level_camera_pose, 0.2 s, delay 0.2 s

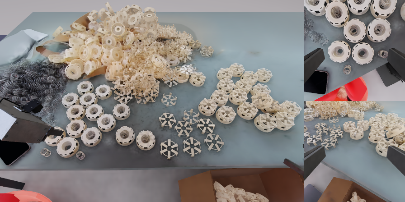R 387 411 122, -46 44 77, 87 4 50, 80. L -291 406 201, 15 95 29, 88 0 -48, 80. Camera 533, 1 82 58, 100 -1 0
R597603280454544577587504550080 L427601300515595529588500452080

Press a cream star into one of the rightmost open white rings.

R580590292440571537553501585080 L448600304547583531555500417080
